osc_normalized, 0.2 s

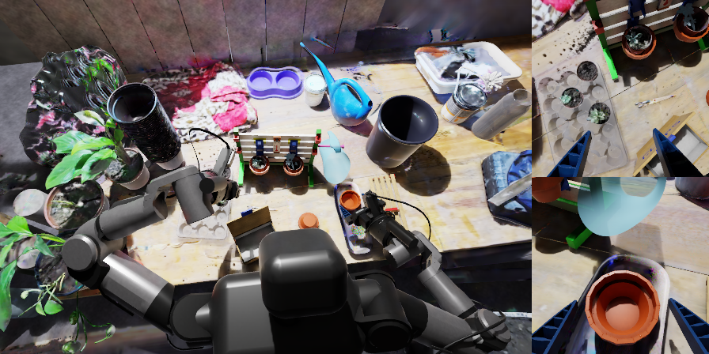R 347 -314 55, 76 30 -57, 37 -93 0, 96. L 374 135 268, 43 -18 -88, -40 -92 -1, 60. Camera 19 30 1137, 39 -2 -92, -9 -100 -2

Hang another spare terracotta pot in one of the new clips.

[0.048, 0.021, -0.034, 0.000, 0.000, 0.000, -0.84, 0.000, 0.000, 0.000, 0.000, 0.000, 0.000, -0.19]
